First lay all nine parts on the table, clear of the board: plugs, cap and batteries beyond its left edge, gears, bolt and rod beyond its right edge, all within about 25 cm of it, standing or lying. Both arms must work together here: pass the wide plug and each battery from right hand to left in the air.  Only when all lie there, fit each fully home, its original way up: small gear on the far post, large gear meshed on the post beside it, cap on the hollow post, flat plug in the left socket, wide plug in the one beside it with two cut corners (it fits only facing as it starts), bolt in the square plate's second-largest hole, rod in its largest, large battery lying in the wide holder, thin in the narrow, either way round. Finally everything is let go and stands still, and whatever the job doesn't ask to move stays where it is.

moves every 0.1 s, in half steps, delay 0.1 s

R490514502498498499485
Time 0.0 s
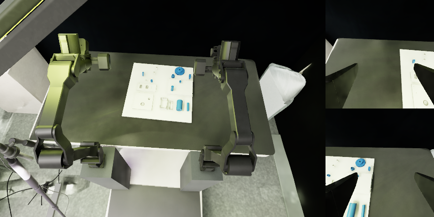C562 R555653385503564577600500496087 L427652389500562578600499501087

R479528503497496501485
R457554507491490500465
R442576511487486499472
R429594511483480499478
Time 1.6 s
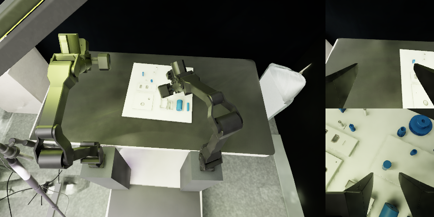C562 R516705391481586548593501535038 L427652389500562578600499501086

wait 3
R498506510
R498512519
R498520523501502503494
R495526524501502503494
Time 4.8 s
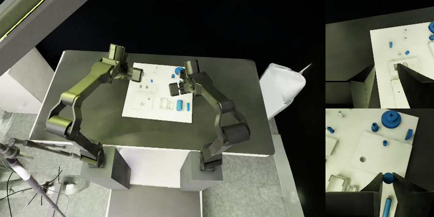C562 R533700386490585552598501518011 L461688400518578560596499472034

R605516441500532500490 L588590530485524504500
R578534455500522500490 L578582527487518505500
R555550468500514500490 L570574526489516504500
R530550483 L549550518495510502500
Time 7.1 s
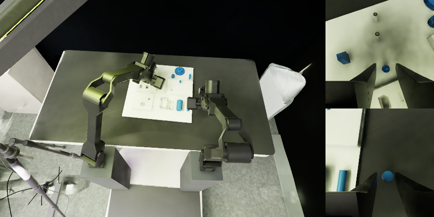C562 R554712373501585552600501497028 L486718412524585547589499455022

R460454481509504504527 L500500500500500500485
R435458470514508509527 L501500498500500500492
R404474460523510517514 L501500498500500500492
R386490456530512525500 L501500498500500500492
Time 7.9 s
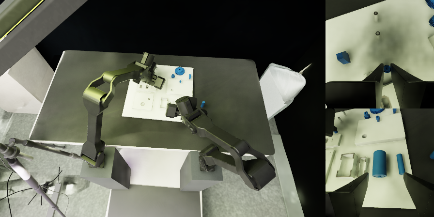C562 R526707361492569572597521490053 L486718412524585547589500455008

R490514498
R498506499
hold
hold
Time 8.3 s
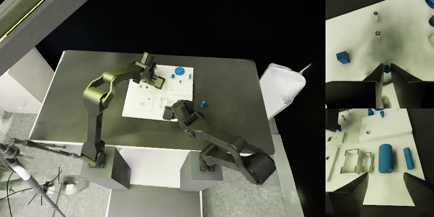C562 R524709360491568573597523490053 L486718412524585547589500455008

hold
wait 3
R500504509501502498500 L500492500
R501508521 L497484501
R500514529503502499495 L488464503
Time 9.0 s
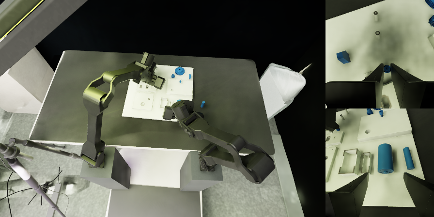C562 R524710361492568573597523490053 L486718412524585547589500455008

R501520531502502496495 L471450504500496500492
R499520526 L436454510500486500492
R499520522500500500505 L408466512500480500492
R499512513 L382484516500472500492
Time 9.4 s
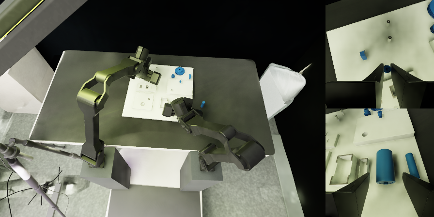C562 R524714367494567574597521488049 L477709413521585548592500461008

R497506505 L373496518500468500492
R498502499500500500460 L378508516500468500492
R500500500500500500460 L382514516500470500492
R500500500500500500467 L411530511500480500492
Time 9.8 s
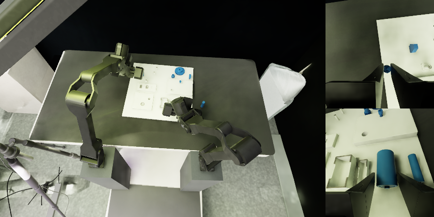C562 R524715368493567574597522489030 L453709416510585551598500481008

R500500500500500500475 L434542509500486500492
R500500500500500500476 L464544507500494500492
R500500500500500500476 L480542504
L495526502
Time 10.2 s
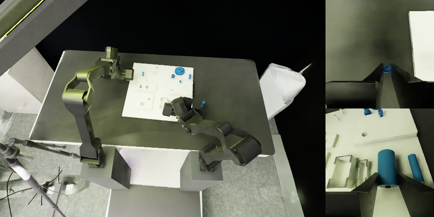C562 R524715368493567574597522489026 L440716418505585552600500490008

L498516499
L500506500
hold
hold
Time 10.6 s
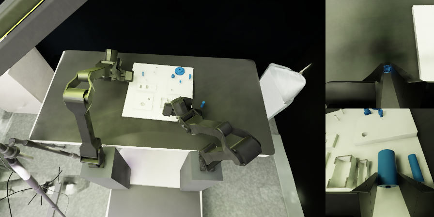C562 R524715368493567574597522489026 L440719418505585552599500490008

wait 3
R500492500
R500482500 L500502500
R491460496503490495490 L498504499
R479444493504480491490 L498504499
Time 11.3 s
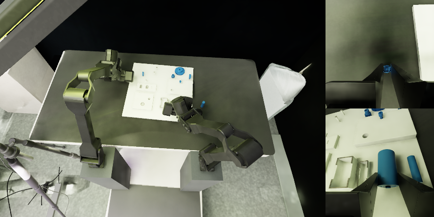C562 R524712368493567574597522490026 L440719418506585552599500490008

R466442488512458479490 L500504500500500500518
R455446483518440471490 L499500502500500500518
R455456483523428464490 L500498500498500499516
R458464485527426462490 L500492500
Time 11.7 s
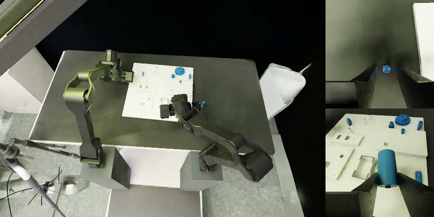C562 R517702365479563575597506522026 L440720418506585552599500490027

R461468484529428461490 L503474493502502501500
R461468484533428462490 L508458484504504502500
R461468484538432465490 L521446459511520505530
R461468484545432466490 L535446439517536510530
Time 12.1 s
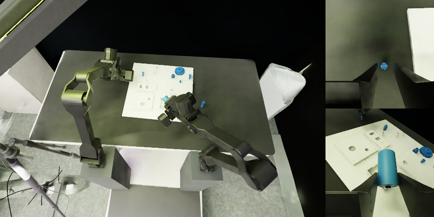C562 R509696362457557570572474565026 L441714415507584553599500487031

R461468484549434465490 L548452421530554516517
R465468486551436466490 L556458413537566520500
R457466482549440470490 L558464408541570521500
R457464482547446471490 L560462409543572522500
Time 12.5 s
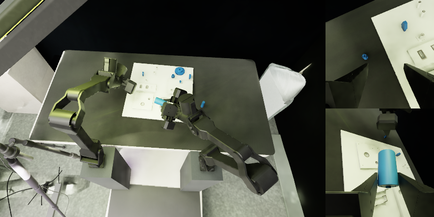C562 R501691359437547562528439574026 L450704400521573564586517452055

R463470485535460481490 L560462409545570521500
R474476490523476489490 L558462408547568522500
R487488494511490496490 L559460406552564522500
R494494499 L558458408557560520500
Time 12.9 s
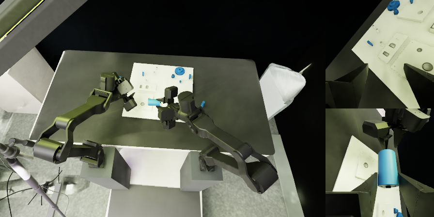C562 R495686356428542554502423563026 L462696383545556569551547428055

L559458406559558521500
L557458405560558519500
L553462410551552517500
L550464417544544514500
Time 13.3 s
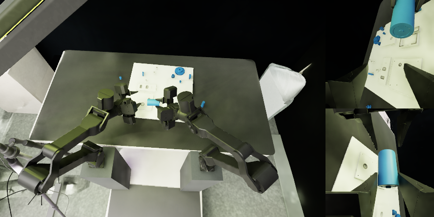C562 R495685356427542555502422562026 L475687365568537564514579440055

L536474442530528507500
L522484462518514504500
L509492485508504502500
L503496495
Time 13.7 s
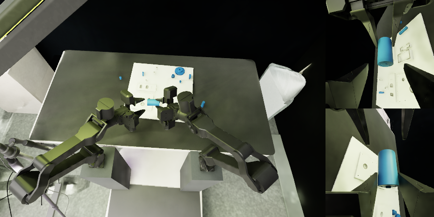C562 R495685356427542555502422562026 L481682354577529557500589455055

hold
hold
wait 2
L509500504497502501500
L518502508
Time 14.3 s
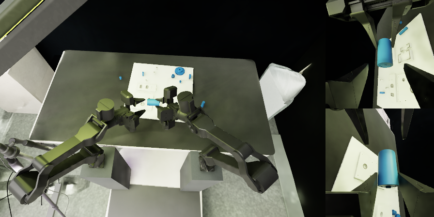C562 R495685356427542555502422562026 L482682354577529557500589455055

L528502515496502500493
L531506519496502500493
L526508516
L519506516
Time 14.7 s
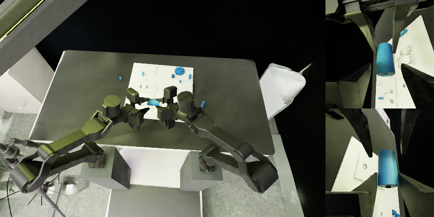C562 R495685356427542555502422562026 L487683357578531554498588453048

L511502510
L506500505
L504498502500500500460
L501500503500500500460
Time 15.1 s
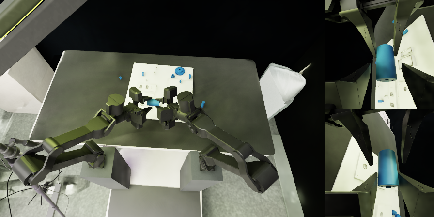C562 R495685356427542555502422562026 L489684358578531554498588452041

L499500502500500500467
L500500500500498500475
L500498500500498500475
L500500500500500500475
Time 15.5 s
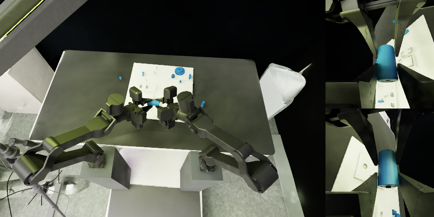C562 R495685356428542555502422562026 L489684358578531555498588453025

hold
hold
hold
hold
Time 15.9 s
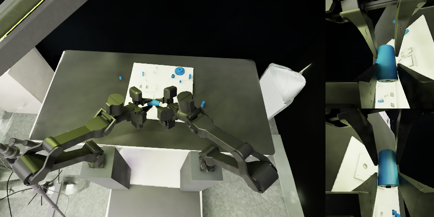C562 R495685356428542555502422562026 L489684358578531554498588452025

hold
R503502499500500500522
R503502499501500498522
R500500500500500500521
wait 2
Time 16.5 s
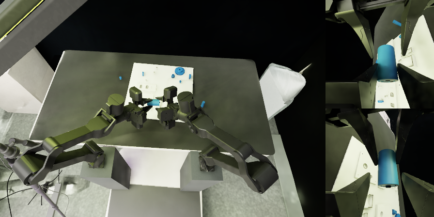C562 R495685356428542555502422562047 L489684358578531554498588452025

hold
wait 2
R503498499
R506496496
R519494491498500499500 L495498497
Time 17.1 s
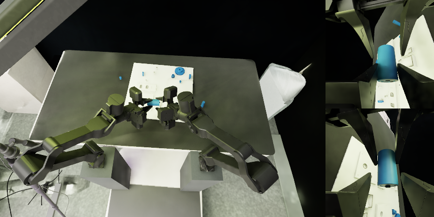C562 R495685356428542555502422562046 L489684358578531554498588452025

R531492490496502500500 L492496494
R541502512483516503490 L474500499495494497490
R548514535472528507490 L456506504491488496490
R550528563458546514500 L440522525477470487490
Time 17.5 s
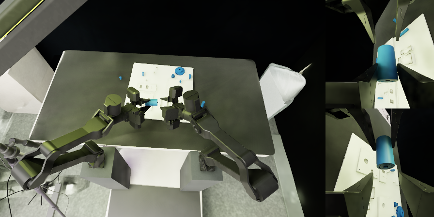C562 R502685357431545556507427567035 L485683358577531556501587451025

R547538579449556516505 L432532541465456480490
R544540585445562519500 L429538553455444473490
R547542584445566519500 L429540557454438470490
R547542584450568518500 L429540557455434468490
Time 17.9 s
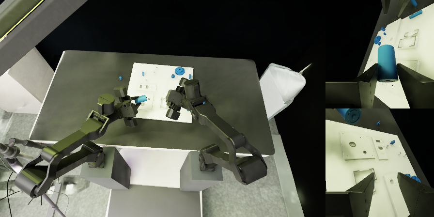C562 R511692372450560562544455578035 L472690366561537570530570436025

R545540583451570519500 L428538559456434466490
R547540584456572519500 L428534559461432464490
R547540584457574517500 L427534557467430462490
R545540578462568515500 L430530556474430461490
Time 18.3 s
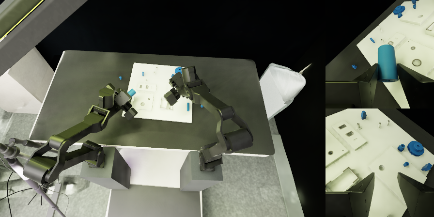C562 R520699389472575559582486556035 L457699377535549580573540444025

R542536575469560514500 L427526557477428460490
R530526554481540509500 L429528557477428463490
R520518533489522504500 L430530556479430464490
R508508515496508500500 L440540547485444471490
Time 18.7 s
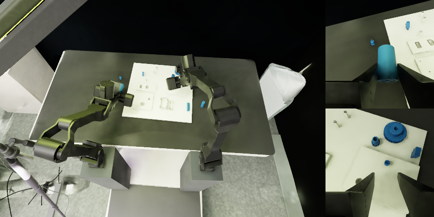C562 R527706402487584552597501524035 L443706387506558581598511484025

R502502505 L448546540490458480490
L466546526494476489490
L482538516498488495490
L493528506
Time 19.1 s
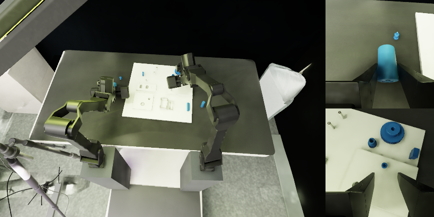C562 R528706403488585551598501522035 L434714393493563577599499510025

L499516502
L500506500
hold
hold
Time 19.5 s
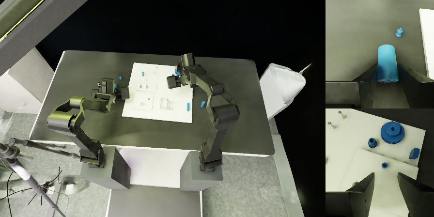C562 R528706403488585551598501522035 L434717394492563577599499511025

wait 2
R498508508 L501502503
R497516516 L500504500499498497490
R494526522500500500495 L502504501
R494528526500500500495 L501504503501496498490
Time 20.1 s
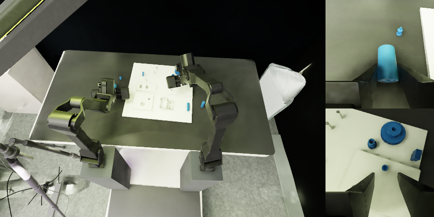C562 R527709405488585551598501522033 L434718394492564577599498512025

R494526522 L501502503500498500520
R497522516 L500502500500498500520
R497516507 L501498498500500500519
R498508504 L501494498
